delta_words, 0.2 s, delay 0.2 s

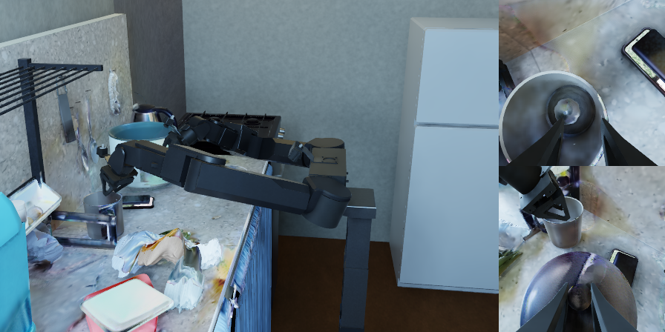R -291 633 1810, -71 52 -47, -56 -1 83, 23. L -433 688 1661, -45 85 26, 58 5 81, 38. Base. Camera 822, 0 34 94, 100 0 0

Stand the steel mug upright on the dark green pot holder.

R right 0 close 23 L right 10 up 1 away 9 tipaway 2 cw 6 tipleft 4 close 4
